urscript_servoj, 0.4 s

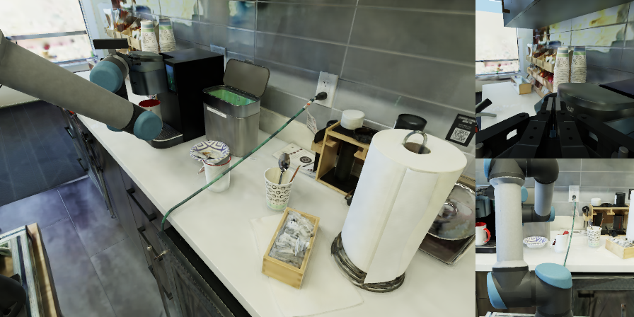R joints -172 -68 110 -218 -38 -2, 558 407 347, 50 86 -3, 87 -50 0, 1. Camera 225 -577 555, 55 63 -55, 75 -66 1
servoj([-3.0095, -1.1949, 1.9115, -3.8098, -0.6577, -0.0348])
rq_move(251)

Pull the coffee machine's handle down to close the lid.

servoj([-3.0084, -1.1918, 1.9207, -3.8160, -0.6589, -0.0362])
rq_move(254)
